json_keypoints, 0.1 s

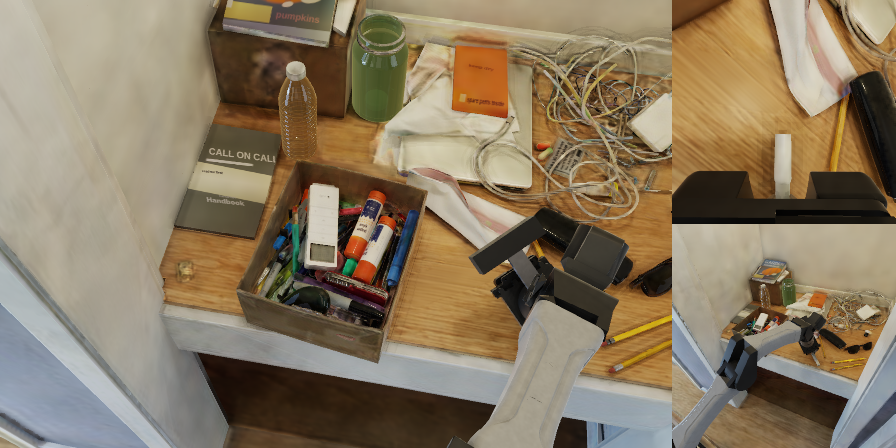R 576 -181 22, 51 12 -85, 66 -68 30, 11. Camera 165 6 816, 52 13 -84, 25 -97 0
{"arm": {"points": [514.5, -194.6, 124.7, 565.3, -170.2, 17.6, 585.8, -191.4, 27.0]}}

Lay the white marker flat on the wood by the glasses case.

{"arm": {"points": [519.5, -198.3, 122.1, 577.5, -176.5, 18.9, 590.9, -189.8, 25.5]}}
